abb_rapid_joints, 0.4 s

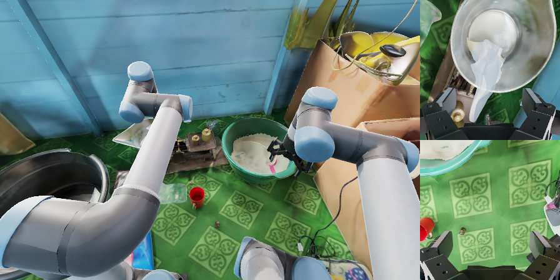R joints -204 -116 117 -88 -89 19, 326 -216 440, -4 3 -100, -68 -73 1, 85. L joints -189 -83 85 -108 -85 -130, 626 285 417, 29 5 -96, 81 52 27, 72. Camera -43 71 1008, 66 -4 -75, -4 -100 1
T_ROB_R: MoveAbsJ [-203.9,-115.7,116.7,-88.4,-89.3,18.7], vmax, fine, tool0;
T_ROB_R: g_MoveTo 85.0;
T_ROB_L: MoveAbsJ [-188.7,-82.8,84.6,-107.9,-84.5,-129.9], vmax, fine, tool0;
T_ROB_L: g_MoveTo 72.2;

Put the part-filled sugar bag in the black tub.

T_ROB_L: MoveAbsJ [-188.7,-80.9,87.8,-112.8,-84.5,-129.9], vmax, fine, tool0;
T_ROB_L: g_MoveTo 66.3;
